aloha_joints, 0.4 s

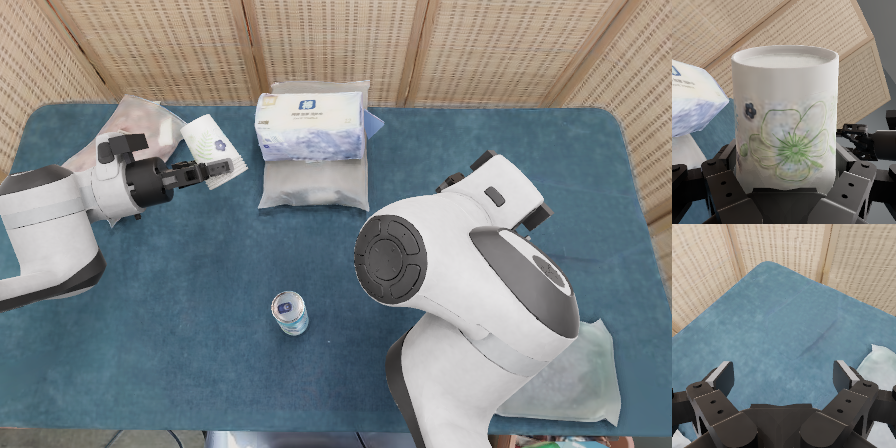R joints -11 -22 24 -146 -49 136 54, 490 -241 308, 44 -56 -71, -79 -62 0, 85. L joints 42 30 -28 -120 -84 98 47, 592 157 238, 28 -96 6, -56 -12 82, 70. Camera 245 -20 862, 37 0 -93, 5 -100 1
[0.727, 0.526, -0.483, -2.101, -1.461, 1.712, 0.823, 0.82, -0.194, -0.377, 0.422, -2.553, -0.856, 2.381, 0.936, 1.00]

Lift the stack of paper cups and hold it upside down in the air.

[0.712, 0.595, -0.485, -1.975, -1.309, 1.544, 0.439, 0.82, -0.194, -0.377, 0.422, -2.553, -0.856, 2.381, 0.936, 1.00]
